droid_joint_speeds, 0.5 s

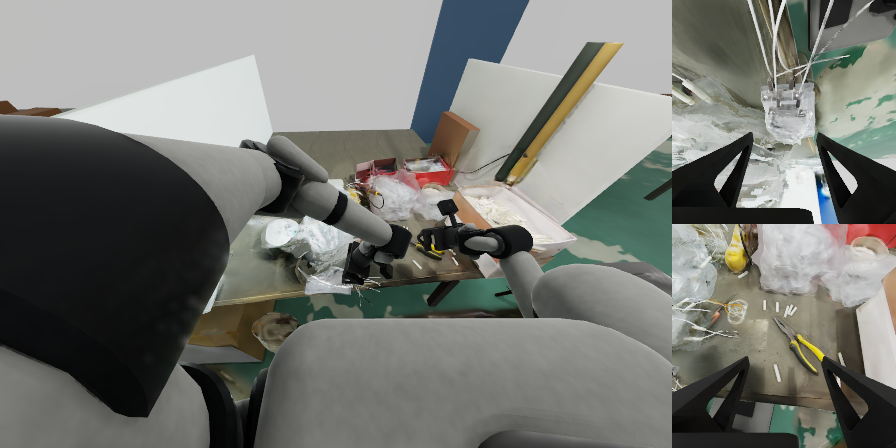R joints 21 37 17 -144 40 69 1, 477 -253 146, 68 15 -72, 21 -98 0, 89. L joints -72 0 -105 -88 27 74 -36, 384 32 85, 9 40 -91, -98 22 0, 77. Torso joints 680. Base. Camera 66 62 629, 70 1 -72, 0 -100 -1

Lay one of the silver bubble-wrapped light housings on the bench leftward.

[0.00, 0.00, 0.00, 0.00, 0.00, 0.00, 0.00, 0.01, 0.20, 0.00, -0.08, 0.17, -0.08, -0.08, 0.07, 0.15, 0.000, 0.000, 0.000, 0.000]
